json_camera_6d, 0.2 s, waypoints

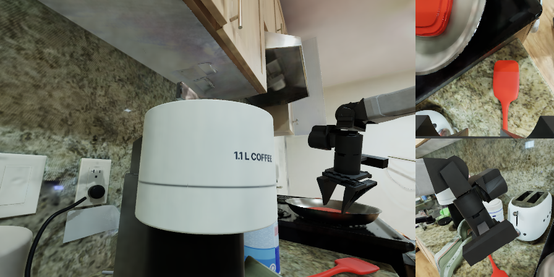R 349 185 462, 7 98 17, 37 13 -92, 45. Camera 243, 2 -98 19
{"arm": {"position": [0.349, 0.185, 0.462], "rotation": [0.928, -0.126, 0.352, 0.367, 0.129, -0.921], "gripper": 0.045}}

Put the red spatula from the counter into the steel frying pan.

{"arm": {"position": [0.314, 0.220, 0.424], "rotation": [0.914, -0.162, 0.373, 0.382, 0.030, -0.924], "gripper": 0.044}}
